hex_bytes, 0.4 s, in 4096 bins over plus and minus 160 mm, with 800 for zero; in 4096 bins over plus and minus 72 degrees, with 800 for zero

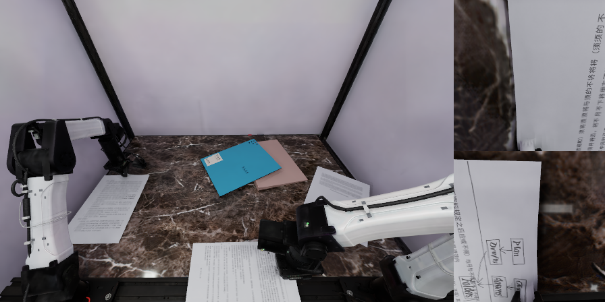R 178 560 142, 7 100 -3, 100 -7 2, 8. L -468 566 514, 0 100 -5, 1 -5 -100, 8. Camera 582, -1 64 76, 100 1 0

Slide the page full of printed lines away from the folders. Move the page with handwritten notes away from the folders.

80580A8037FE8017FDFFF8067FE80F7FF801802FFF
